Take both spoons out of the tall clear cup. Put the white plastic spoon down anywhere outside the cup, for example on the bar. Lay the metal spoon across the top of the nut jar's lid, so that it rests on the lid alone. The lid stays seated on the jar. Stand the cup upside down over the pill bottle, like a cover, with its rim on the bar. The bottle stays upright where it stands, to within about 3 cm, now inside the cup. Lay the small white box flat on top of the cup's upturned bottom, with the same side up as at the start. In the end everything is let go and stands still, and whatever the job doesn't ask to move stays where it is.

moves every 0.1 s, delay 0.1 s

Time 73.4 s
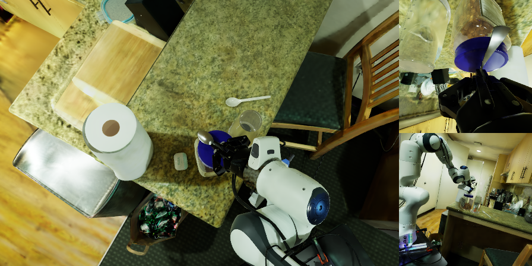C575 R511703297449569551430500429007e601625173

hold
R500504500
R500507500
R500509500
R499508499500499499524
R499505499500499499524
R499503500500500499523
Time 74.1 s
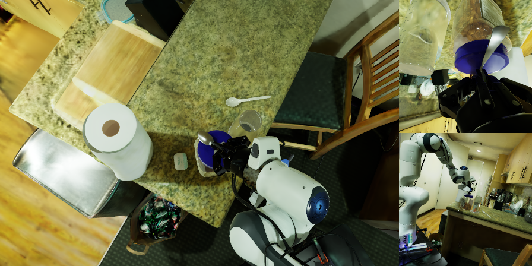C575 R511705297448569550430500428013e600625173

R500502500500500500514
R500502500
R500502500
hold
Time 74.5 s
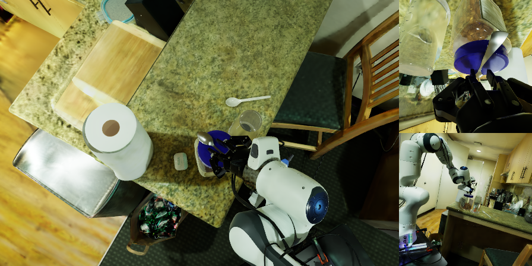C575 R511705297448570550431500428031e600625174

hold
hold
hold
hold
